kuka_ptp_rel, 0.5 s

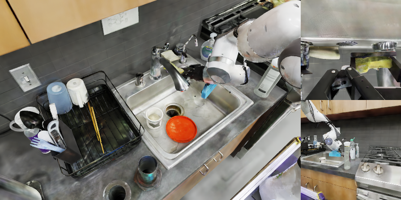R joints 26 21 -34 -130 141 139 -144, 652 -41 178, 85 23 -48, -24 97 4, 57. Camera 134 514 875, 51 -37 -78, -59 -81 0

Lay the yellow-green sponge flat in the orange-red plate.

PTP_REL {A1 -0.17, A2 -0.05, A3 0.15, A4 -0.01, A5 -0.02, A6 0.03, A7 -0.05}
GRIP(16.7)
